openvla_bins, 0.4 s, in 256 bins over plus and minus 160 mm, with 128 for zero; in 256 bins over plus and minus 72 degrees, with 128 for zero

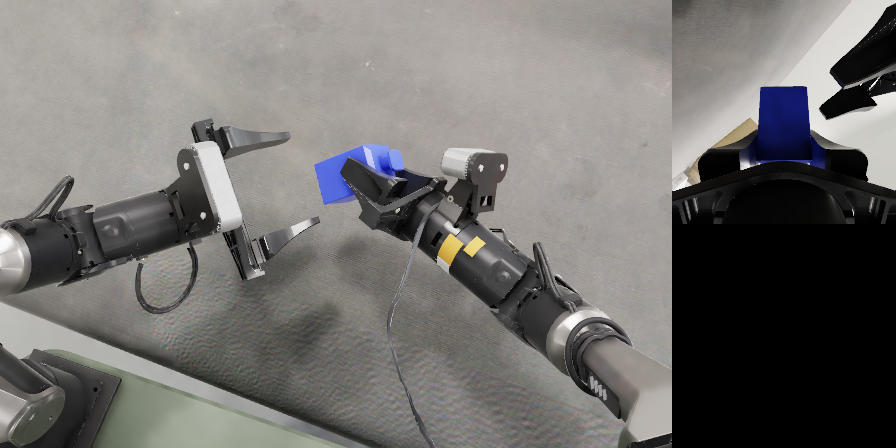R 34 -56 720, -67 -59 46, -61 8 -79, 45. L -46 -43 707, 87 -29 40, -32 -95 3, 86. Camera 793, 0 -39 -92

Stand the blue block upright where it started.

178 151 159 132 178 97 0 100 132 116 132 128 120 255
